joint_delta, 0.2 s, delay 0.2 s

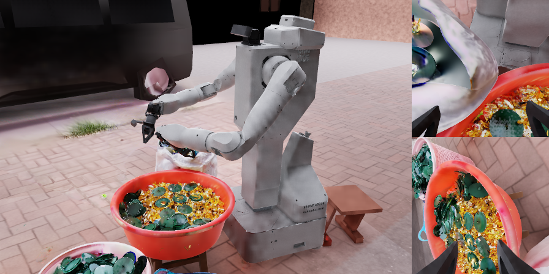R joints -18 -57 30 98 -129 -41 -30, 593 -267 367, 42 59 -69, -17 -70 -70, 39. L joints 49 18 -75 -81 7 -15 98, 388 -107 319, -70 -16 -70, -23 97 0, 89. Camera 934 1631 1078, -33 -88 -34, -94 35 0

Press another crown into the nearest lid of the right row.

R500500500500500500500501 L570497390597591362511501
